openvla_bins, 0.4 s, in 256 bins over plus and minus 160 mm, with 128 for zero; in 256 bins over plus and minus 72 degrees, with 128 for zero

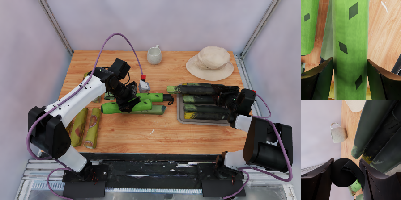R 327 -52 879, -14 -62 77, 11 77 63, 41. L -99 24 808, 46 39 79, 24 81 -54, 53. Camera 859, -2 -51 -86

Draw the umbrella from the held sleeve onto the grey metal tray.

126 127 127 128 128 127 28 129 129 127 128 128 129 71
